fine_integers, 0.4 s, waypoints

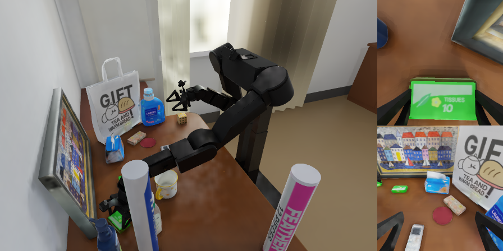R 416 -196 229, 97 0 -26, -1 -100 -1, 99. L 790 245 21, 45 23 -86, 45 -89 0, 77. Base. Camera 733 832 826, -31 -76 -56, -93 38 0
41603,-19552,22942,-24945,115,-19076,9912,78977,24463,2052,-28384,-6796,-7746,7730,0,0,0

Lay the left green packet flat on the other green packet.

41583,-19557,22872,-24945,116,-19076,9912,76082,23971,4267,-28443,-6875,-7650,7309,0,1,0
